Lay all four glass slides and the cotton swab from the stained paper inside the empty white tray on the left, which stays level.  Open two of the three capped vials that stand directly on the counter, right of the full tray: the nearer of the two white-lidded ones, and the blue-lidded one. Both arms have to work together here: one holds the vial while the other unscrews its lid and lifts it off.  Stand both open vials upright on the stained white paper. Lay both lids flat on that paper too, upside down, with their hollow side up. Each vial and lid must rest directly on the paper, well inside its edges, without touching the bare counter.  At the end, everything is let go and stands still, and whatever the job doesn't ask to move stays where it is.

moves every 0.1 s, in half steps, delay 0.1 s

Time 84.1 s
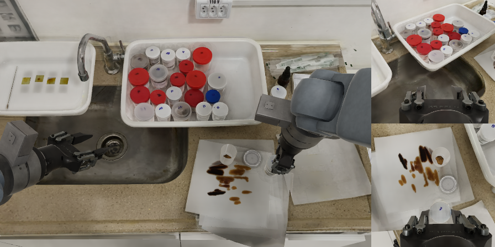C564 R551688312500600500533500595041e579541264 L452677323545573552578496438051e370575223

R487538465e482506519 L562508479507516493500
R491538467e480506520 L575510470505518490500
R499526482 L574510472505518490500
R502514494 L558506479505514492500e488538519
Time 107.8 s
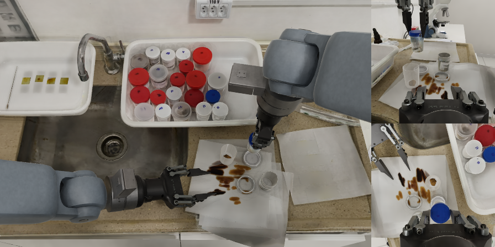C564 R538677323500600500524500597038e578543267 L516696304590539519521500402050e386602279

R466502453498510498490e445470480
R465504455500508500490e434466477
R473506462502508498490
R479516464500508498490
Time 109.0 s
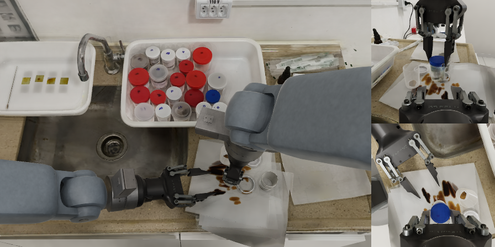C564 R525688307500600500532500595038e564540269 L517696304590539519521500402050e386602279

R504518498e505512514
R506514500e509512513
R504514500
R504514502
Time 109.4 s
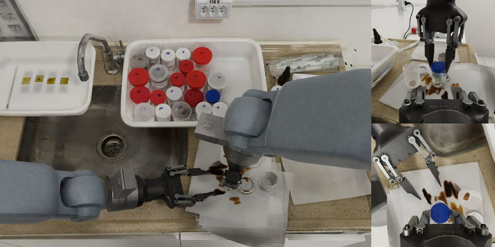C564 R525692306501600500532500595038e565543272 L517696304590539519521500402050e386602279

R504514502
R504512502
R504508502
R504504502
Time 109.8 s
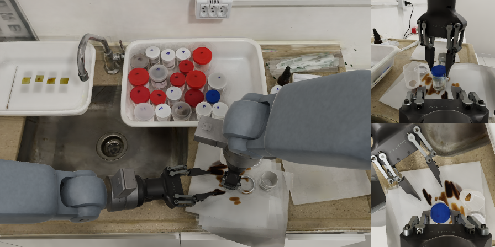C564 R525694306501600500532500595038e565544274 L517696304590539519521500402050e386602279

R504502504e504502502
R506502504e504502502
R506502504
R504502502
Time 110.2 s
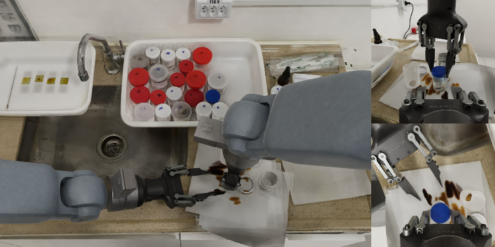C564 R525695306501600500532500595038e565545274 L517696304590539519521500402050e386602279

R502500502
hold
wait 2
L520508502
L542518503
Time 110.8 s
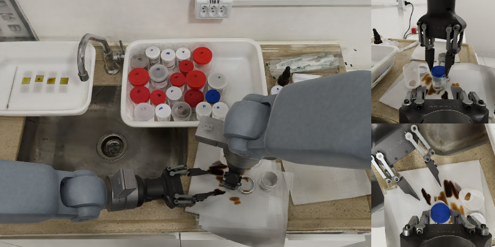C564 R525695306501600500533500594038e565544274 L517696304590539519521500402050e387602279

L546522500
L540520503
L530516504
L524512504
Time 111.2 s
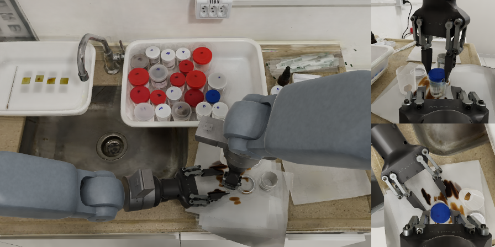C564 R525695306501600500533500594038e565544274 L526699305590539519521500402050e393606286

L510508503498498500460
L504504502498500500460
L500502500500500500461
L498502500500500500468e494508496
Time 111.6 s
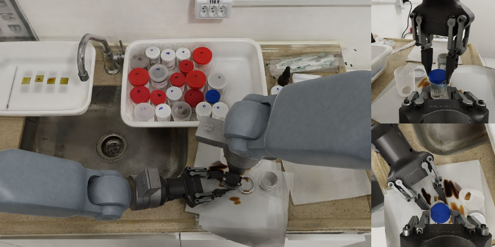C564 R525695306501600500533500594038e565544274 L528700306590539519521500402033e395607288

L498502498498500500468
L498502498498500500468
hold
hold
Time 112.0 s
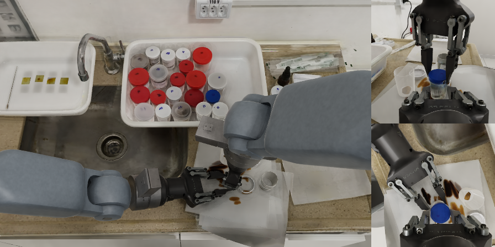C564 R525695306501600500533500594038e565544274 L528700306590539519521500402033e395608287

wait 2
R500500500500452500490
R500500500500404500490
R500500500498390500490
R500500500498390500490e541520513
R500500502500392500490e553526516
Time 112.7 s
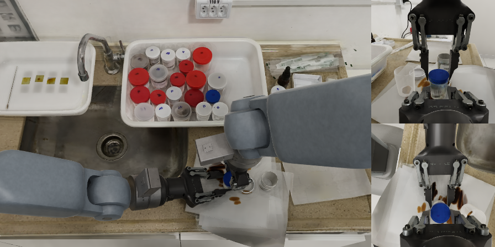C564 R525695306501600500468500595038e566545275 L528700306590539519521500402033e395608287

R498500502500392502490
R498500500500390500490
R500500502500390500490e537524511
R500500502500390500490e557534517
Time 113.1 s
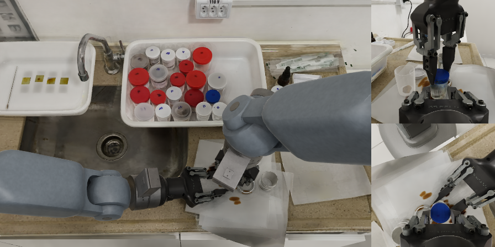C564 R525695306501600501408500540038e572548277 L528701306590539519521500402033e395608287

R498500502500394502490
R498500502500392500490
R500502500500392500490e551542516
R498492500500440500490e538526505
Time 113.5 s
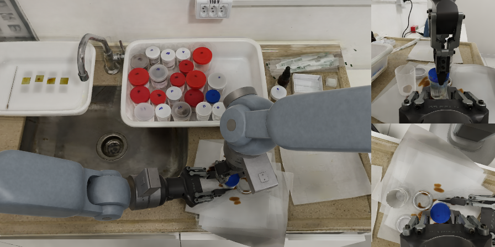C564 R526694306500600501408500460038e580553278 L528701306590539519521500402033e395608287

R496484500500488502490
R498478502
R498478502
R498484500e481474484
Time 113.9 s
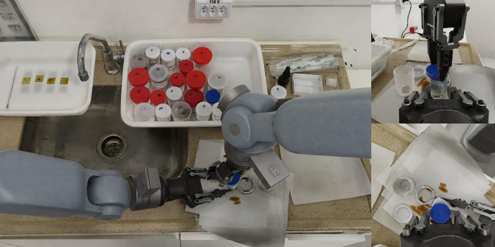C564 R525691307500600501416500446038e584554278 L528700305590539519521499402033e395608287

R498486500e477474486 L500500504
R504488500 L500500504
R502488500
R502488498
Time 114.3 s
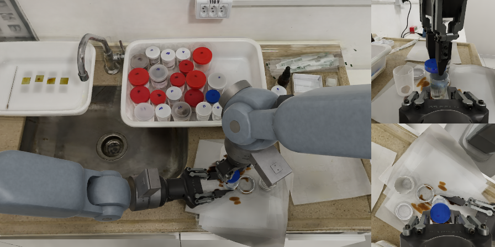C564 R525688307499600501416500446038e583551275 L528700305590539519521499402033e395608287

R500492498e485484491
Re484488495
hold
hold
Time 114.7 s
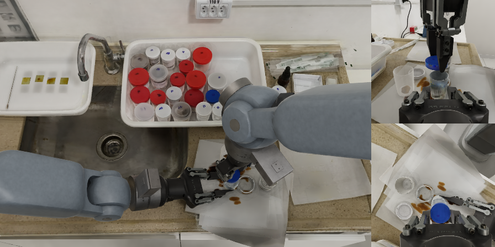C564 R525687307499600501416500446038e582549273 L528700305590539519521499402033e395608287

hold
R500488500497506514490 L500504500
R498472500496512530490 L500504500
R504470500495516536490 L498504500500500500522
R502476496495516536490e590526451 L498502500500500500522
